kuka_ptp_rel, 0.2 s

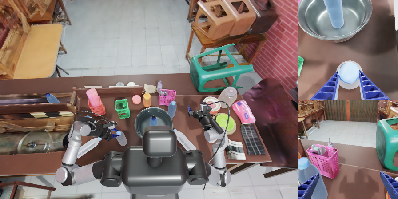R joints 3 -38 -31 -136 -60 56 -94, 444 -322 275, 94 25 -24, 26 -96 0, 103. L joints 9 67 35 -126 115 87 141, 255 246 220, 14 -68 -72, -98 -20 -1, 33. Camera -159 10 1339, 52 1 -85, -2 -100 -2

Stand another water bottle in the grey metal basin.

L: PTP_REL {A1 -0.11, A2 0.13, A3 0.19, A4 -0.21, A5 0.08, A6 -0.01, A7 -0.22}
L: GRIP(14.9)
